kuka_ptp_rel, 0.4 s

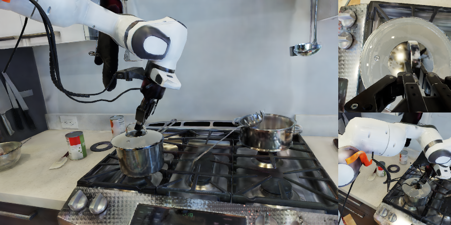R joints -3 3 -9 -109 21 95 46, 508 -19 201, -21 38 -90, 90 44 -2, 14. Camera 2 -555 441, 75 60 -27, 61 -79 -8

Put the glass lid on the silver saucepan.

PTP_REL {A1 -0.07, A2 0.03, A3 0.09, A4 -0.02, A5 -0.01, A6 0.09, A7 0.04}
GRIP(0.5)
